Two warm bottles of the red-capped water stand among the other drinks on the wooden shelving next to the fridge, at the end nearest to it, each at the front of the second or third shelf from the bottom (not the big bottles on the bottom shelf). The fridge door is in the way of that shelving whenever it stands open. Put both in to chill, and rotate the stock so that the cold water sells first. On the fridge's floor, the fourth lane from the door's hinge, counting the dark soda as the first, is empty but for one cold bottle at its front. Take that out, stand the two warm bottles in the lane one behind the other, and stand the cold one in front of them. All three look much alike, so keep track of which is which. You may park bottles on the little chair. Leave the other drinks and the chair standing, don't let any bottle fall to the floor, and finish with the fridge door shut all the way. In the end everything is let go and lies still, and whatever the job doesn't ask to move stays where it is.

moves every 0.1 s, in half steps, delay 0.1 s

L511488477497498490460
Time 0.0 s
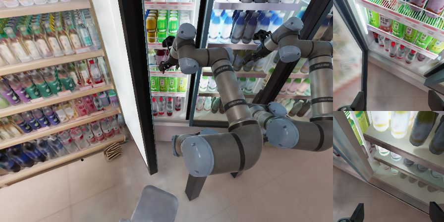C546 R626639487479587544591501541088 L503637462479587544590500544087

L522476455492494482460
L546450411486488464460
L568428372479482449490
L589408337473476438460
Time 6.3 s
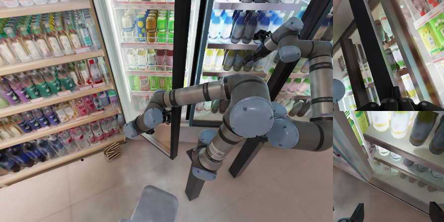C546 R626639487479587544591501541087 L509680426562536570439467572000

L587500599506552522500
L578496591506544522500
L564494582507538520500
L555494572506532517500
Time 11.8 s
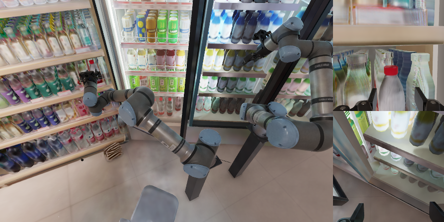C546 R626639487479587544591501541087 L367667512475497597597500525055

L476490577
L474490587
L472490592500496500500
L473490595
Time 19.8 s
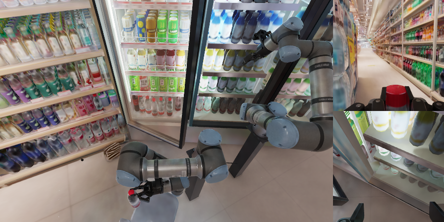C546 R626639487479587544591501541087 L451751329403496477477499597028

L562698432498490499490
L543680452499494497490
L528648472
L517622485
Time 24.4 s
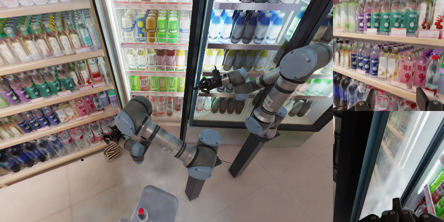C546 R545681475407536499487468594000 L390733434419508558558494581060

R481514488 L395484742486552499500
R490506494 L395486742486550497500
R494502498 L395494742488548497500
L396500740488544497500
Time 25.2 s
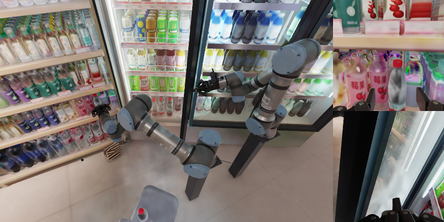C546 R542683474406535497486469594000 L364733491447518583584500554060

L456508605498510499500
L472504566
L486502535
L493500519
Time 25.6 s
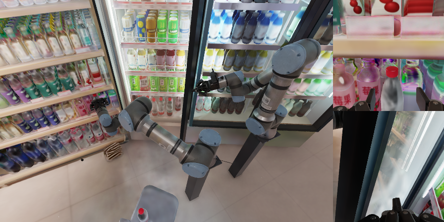C546 R542683474406535497486469594000 L358734506452519586587500549060

L496500509
L499500504
hold
hold
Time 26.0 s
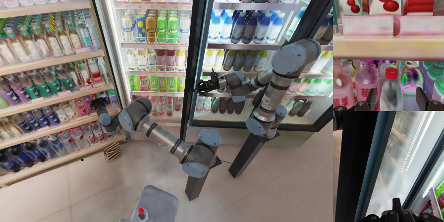C546 R542683474406535497486469594000 L357734508452519586587500549060

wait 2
L488504519
L474510539
L460518562
L450522577500498500500
L447524584
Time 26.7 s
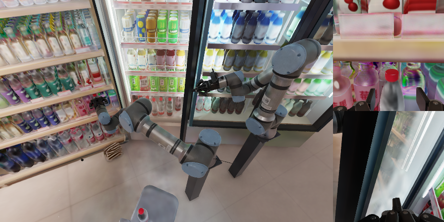C546 R542683474406535497486469594000 L355735512452519586587500549060

L446524588
L449522585500496500500
L451520580
L459518570
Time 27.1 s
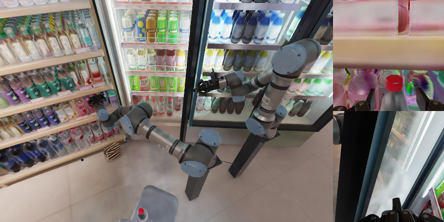C546 R542683474406535497486469594000 L348738522452519585587500549060

L466514559
L475510542498498499460
L484506528498500499460
L491504516500500500460
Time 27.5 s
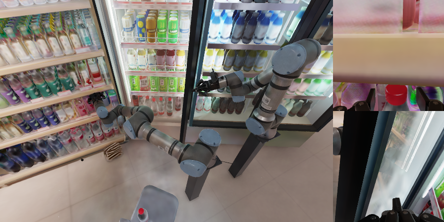C546 R542683474406535497486469594000 L344740529451519585587500550060

L495502507
L497502503500500500460
L497502501500500500475
L500502500500500500482
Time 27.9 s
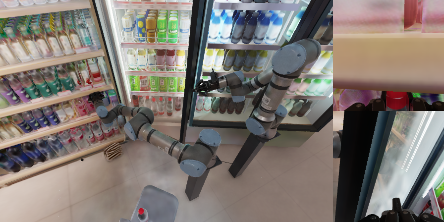C546 R542683474406535497486469594000 L343740531451519585587500550027

L500502500500500500483
L500502500500500500483
hold
L500494500
L501486498
L501482498
L500476500
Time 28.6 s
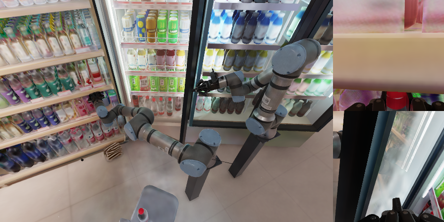C546 R542683474406535497486469594000 L343740531451519585587500550027

L520476508500508500490
L540476518500518500490
L562478527502528501490
L577478535502536501490
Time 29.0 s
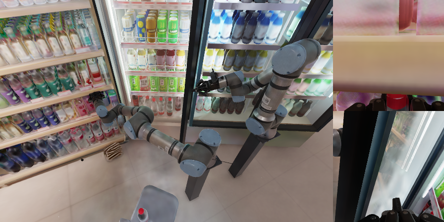C546 R542683474406535497486469594000 L345740532453520586588500548027

L584480531502536501490
L588482527502534501490
L581484496501528503490
L573482467501524503490
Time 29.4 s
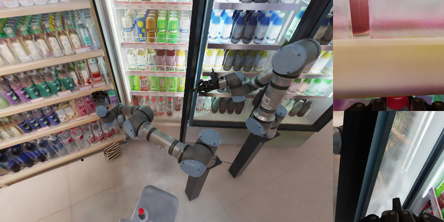C546 R542683474406535497486469594000 L355739535467520592594499534027

L564484437501520503490
L555484410501516503490
L558484381501510503490
L563484357502506501490
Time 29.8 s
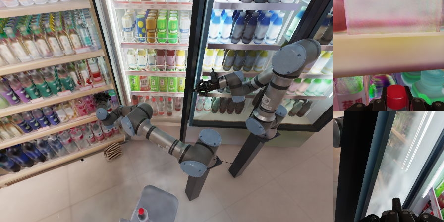C546 R542683474406535497486469594000 L363739530475520595597499526027

L560484360
L554482369
L540484406
L524484439
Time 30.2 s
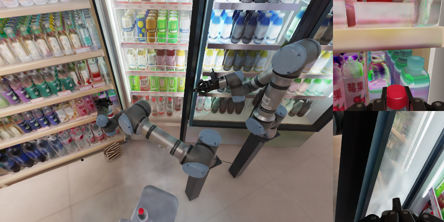C546 R542683474406535497486469594000 L370739514477520595597499524027

L513484467
L505486483
L501486492
L500486496
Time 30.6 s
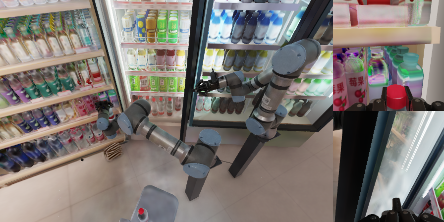C546 R542683474406535497486469594000 L373739508477520595597499524027

L499486497
L498490499
L500494500
hold
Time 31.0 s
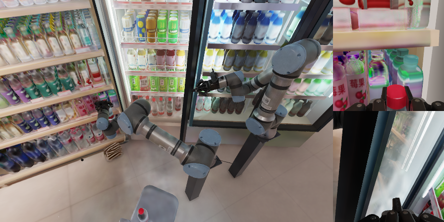C546 R542683474406535497486469594000 L373737508477519595597499524027

hold
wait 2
L504498474500496500490
L508494447500492500490
L515484396500482500490
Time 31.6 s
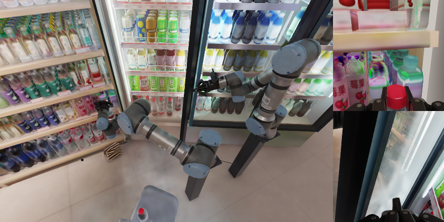C546 R542683474406535497486469594000 L373737507477519595597500524027

L522474354500474500490
L531464314500466500490
L539458288500460500490
L547454273500456500490
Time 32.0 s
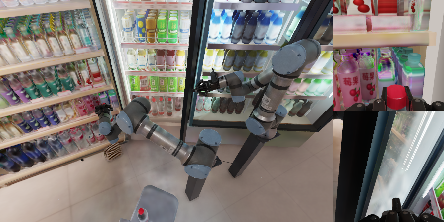C546 R542683474406535497486469594000 L374735494469519593595500531027

L553452265500452500490
L558452263500450500490
L562450262500450500490
L565450261500448500490
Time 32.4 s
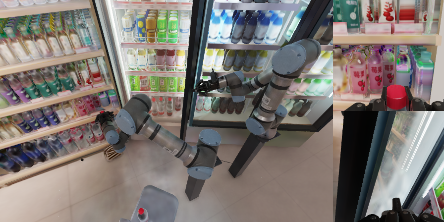C546 R542683474406535497486469594000 L381728464450519585586500551027

L569450263500448500490
R497504490498500499500 L571450263500446500490
R493506480495502496500 L575450263500446500490
R490510472493502495500 L577450264500444500490
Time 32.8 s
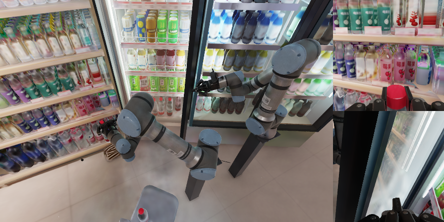C546 R542683473406535497486469594000 L388722435433519572573500568027

R488512465491504494500 L581448265500444500490
R485510462491504494500 L582448266500442500490
R485512462491504494500 L586450267500442500490
R483512457491504494500 L591450267500440500490
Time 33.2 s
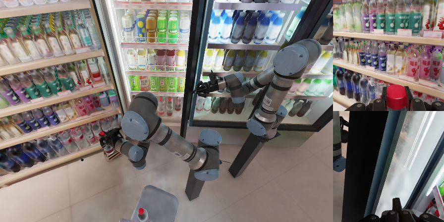C546 R540684469407537497486473595000 L398716407418519554555500583027

R480514453490504492500 L593450268500440500490
R472518440487504490500 L598452270500438500490
R465520426483504489500 L600452271500438500490
R453526408477504489500 L606454273500436500490
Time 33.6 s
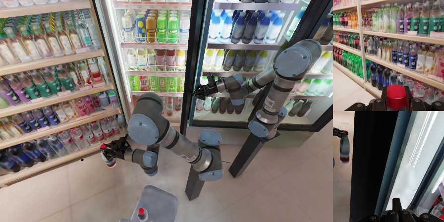C546 R538686464408540497487477596000 L408710378407519532532500595027

R442530391473504487500 L609454274500434500490
R427534374468500487500 L615454277500434500490
R417536362465498486500 L619456278500432500490
R405538355463494485500 L626458281500432500490
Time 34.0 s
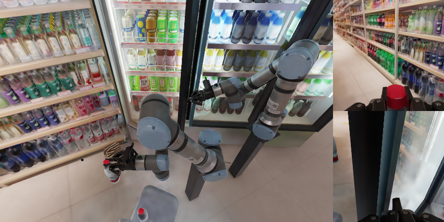C546 R531689451410544493487489598000 L421704351402519506506500600027

R398538352463492485500 L629458284500430500490
R390540355464488483500 L631462296500432500490
R385540357464486483500 L629464306500434500490
R379538361465484484500 L614472339500444500490
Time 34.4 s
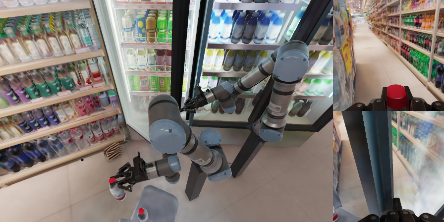C546 R519694434414547483483505599000 L436699325404519478477501597027

R375536364467482487500 L596476368500454500490
R369534370470482488500 L567486413500470500490
R364534372472480489500 L541492445500480500490
R359530379475480492500 L523496470500490500490
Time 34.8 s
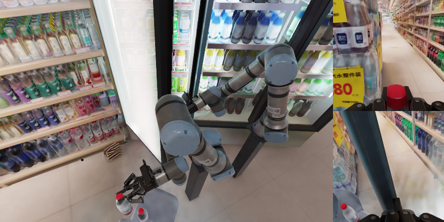C546 R504698418418549470477520595000 L448696308411519459458501591027

R355528384477480493500 L512500485
R350526391481480494500 L505500493
R346522395482482497500 L503502497
R343518401487484499500
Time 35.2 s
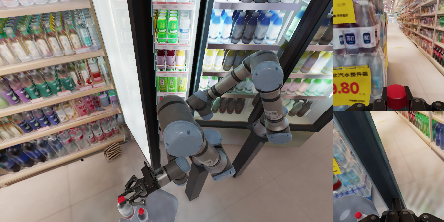C546 R488701406422548460471528591000 L450696306412519456455501590027

R339514406488488502500
R336510413494492504500
R332506420495494507500
R332504429498498510500
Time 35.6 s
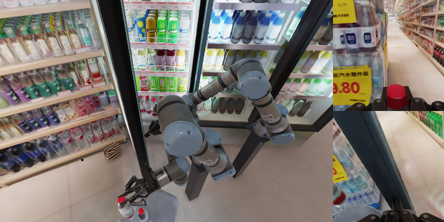C546 R467702393425545452465533587000 L450696306412519456455501589027

R334500436500500511500
R343498446501502513500
R351496452503504514500
R367496462503506514500
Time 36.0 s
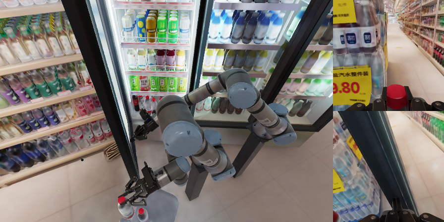C546 R446702385423542452463532587000 L450696306412519456455501589027

R379496469504506512500
R396498476502506512500
R408498483503506510500
R423500487501506507500
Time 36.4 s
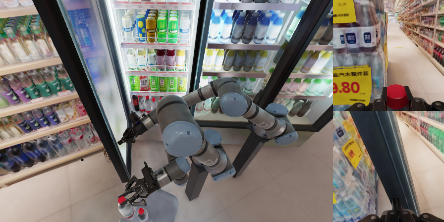C546 R431701381420538454463529588000 L450696306412519456455501589027

R437500490501506507500
R457502494500504504500
R474502496
R486504499
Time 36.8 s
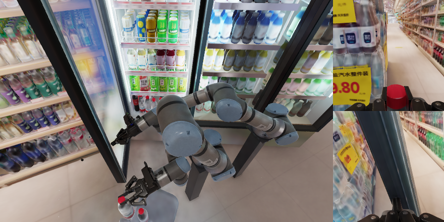C546 R423701379417536456464527589000 L450696306412519456455501589027

R492504499
R496504500
R498504499
hold
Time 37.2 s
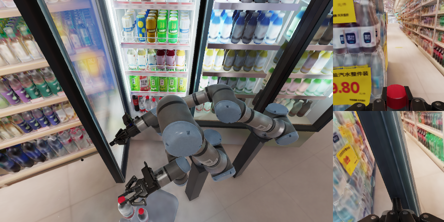C546 R422701379417535457465527590000 L450696306412519456455501589027

hold
hold
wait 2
R505510526501510496540
R510518551503520493540
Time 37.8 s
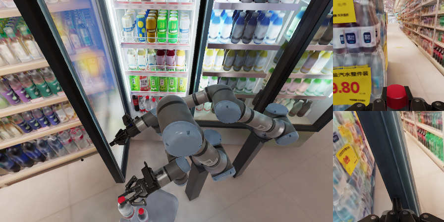C546 R422701379417535457465527590000 L450696306412519456455501589027

R522532601505540487540
R531540644507556483540
R546554682508572480540
R560562707509580478527
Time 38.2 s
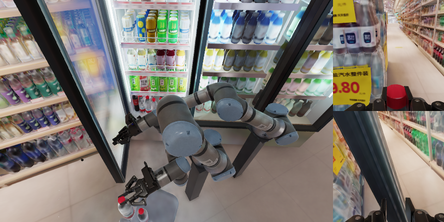C546 R423706386415540466475527593029 L450696306412519456455501589027

R572566718509586478515
R582568726510588480515
R590568728511588483500
R597568726513588484500
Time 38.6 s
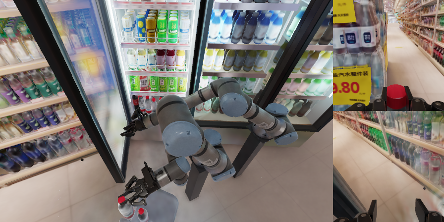C546 R432716414413550501515523596056 L450696306412519456455501589027

R602568724514586486500
R606566721515586489500
R611566719516584491500
R614568717516584491500
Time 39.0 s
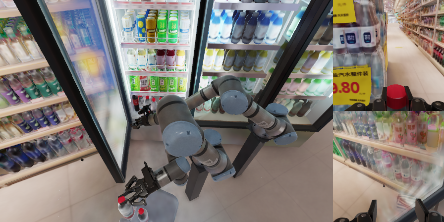C546 R443725441424554535550516585056 L450696306412519456455501589027

R614576716518582492500
R617578714520580493500
R612580715522576494500
R611580714521574496500
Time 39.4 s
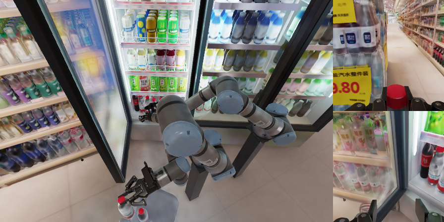C546 R457734467442553562576508564056 L450696306412519456455501589027

R601582717520568497500
R595584716520564497500
R577584712518554498500
R560584705516546498500
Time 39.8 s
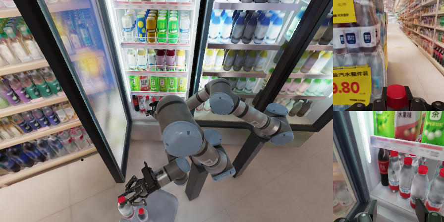C546 R469744493464548580592502540056 L450696306412519456455501589027

R541572673512534498500
R527562644509524499500
R516542599504516500500
R510526562503508499500
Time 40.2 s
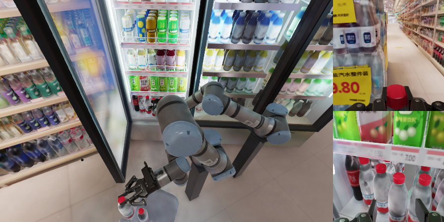C546 R474752513477544587597500526056 L450696306412519456455501589027

R505512536
R503506519
R500502511
R500500506
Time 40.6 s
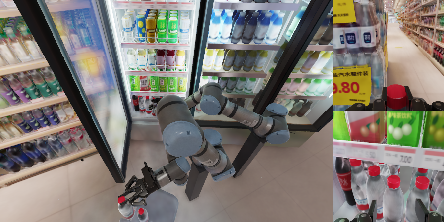C546 R476755520480543588597499522056 L450696306412519456455501589027

R499500504
hold
hold
hold
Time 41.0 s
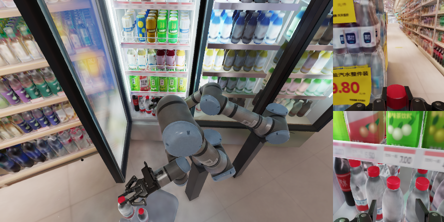C546 R476755521480543588598499522056 L450696306412519456455501589027

hold
R497508518
R494518536
R490526558
R486534572
R483536581
R483540586
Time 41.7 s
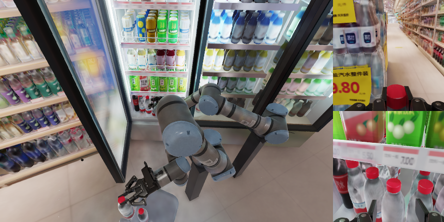C546 R474758527480543588597499522056 L450696306412519456455501589027

R482540590
R482542590
R484540584
R484536578
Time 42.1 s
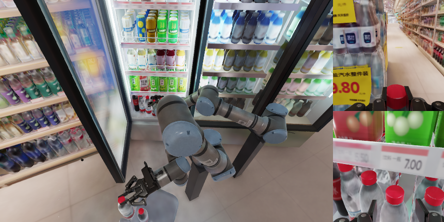C546 R472762536480543588598499522056 L450696306412519456455501589027

R488528558502500501460
R493518540502500501460
R496510522500500500460
R497506512
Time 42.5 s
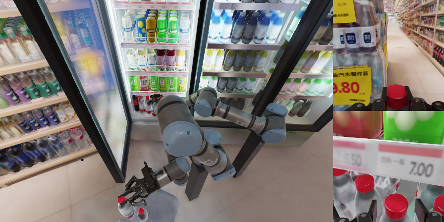C546 R470766545480542588597499522049 L450696306412519456455501589027

R500502506500500500469
R499502502500500500482
R500502500500500500483
R500502500500500500483
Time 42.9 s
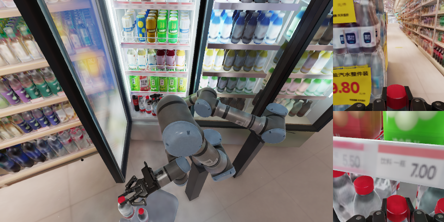C546 R470767546480542588597500522028 L450696306412519456455501589027

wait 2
R501494498 L488500525500512500490
R501484498 L476500551500524500490
R501478498 L459498604500548500490
R501474498 L443498649500566500490
R498472473 L442496694500582500490
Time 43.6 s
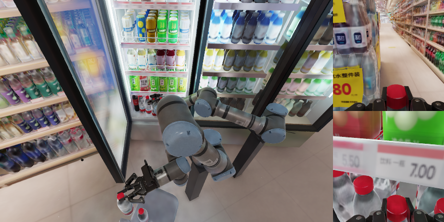C546 R470767546480542588597499522027 L448696310410519462461501592027

R495470447 L445496726500592500490
R492470406 L459498749500596500490
R488470373 L474498761500596500490
R488470353 L489500767500592500490
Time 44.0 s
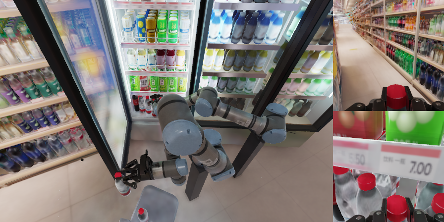C546 R470765540480543588597499522027 L440696337402519500500500600027

R486470340 L500502769500588500490
R517466332501496503490 L507506770500582500490
R550460331501492503490 L509512769501576498490
R600454351501486503490 L510522767501572498490
